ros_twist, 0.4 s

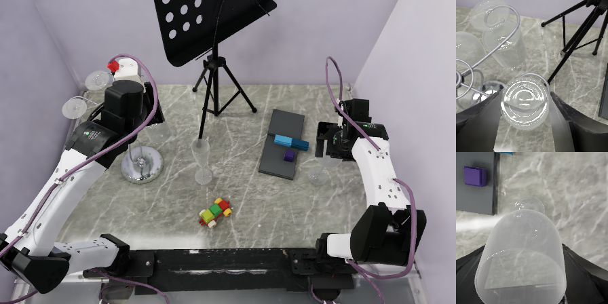R 290 -337 176, 47 -6 -88, -12 -99 0, 75. L 327 197 360, 91 1 -41, 6 -99 13, 55. Camera -180 5 966, 52 -3 -85, -2 -100 2

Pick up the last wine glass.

right_twist: {linear: {x: 0.000, y: 0.000, z: 0.000}, angular: {x: 0.00, y: 0.00, z: 0.00}}
right_gripper: {position: 0.056}
left_twist: {linear: {x: 0.007, y: -0.028, z: -0.002}, angular: {x: -0.01, y: -0.01, z: 0.00}}
left_gripper: {position: 0.038}
